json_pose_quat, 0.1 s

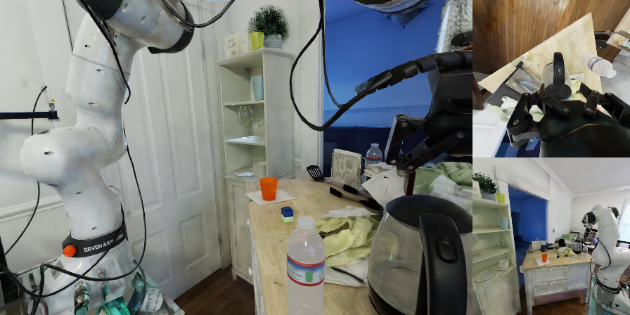R 617 246 264, -6 21 -98, -96 -27 1, 87. Camera 615 -129 385, -69 70 -21, 72 69 -5
{"arm": {"position": [0.617, 0.246, 0.264], "rotation": [0.065, -0.793, 0.600, 0.090], "gripper": 0.087}}

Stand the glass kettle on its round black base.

{"arm": {"position": [0.616, 0.247, 0.266], "rotation": [0.066, -0.792, 0.600, 0.092]}}
